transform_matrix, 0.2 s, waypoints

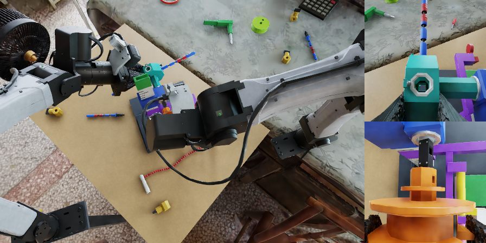R 123 -15 167, 49 23 -84, 6 -97 -24, 76. L 288 15 180, 5 -86 -51, -100 -5 -1, 26. Camera -83 15 709, 36 -10 -93, -32 -95 -2
right matrix: 0.870 0.058 0.490 0.123 -0.066 -0.970 0.233 -0.015 0.489 -0.235 -0.840 0.167; gripper: 0.076
left matrix: 0.018 -0.999 0.051 0.288 -0.511 -0.053 -0.858 0.015 0.859 -0.011 -0.512 0.180; gripper: 0.026

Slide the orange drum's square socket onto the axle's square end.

right matrix: 0.848 0.049 0.527 0.134 -0.084 -0.970 0.227 -0.015 0.522 -0.237 -0.819 0.171; gripper: 0.070
left matrix: 0.017 -0.999 0.051 0.288 -0.511 -0.053 -0.858 0.015 0.860 -0.012 -0.511 0.180; gripper: 0.022
